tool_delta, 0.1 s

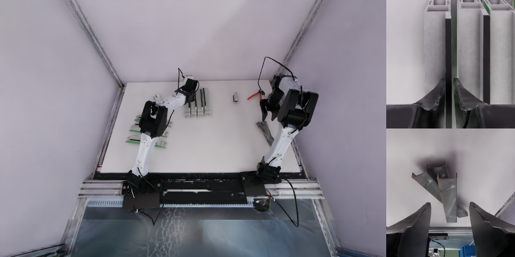R 427 779 506, 0 100 -9, 100 1 3, 48. L -52 797 690, -3 65 76, 100 0 4, 7. Camera 852, -3 87 49, 100 3 0

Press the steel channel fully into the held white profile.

R500500500500500500501 L498495508503500500512
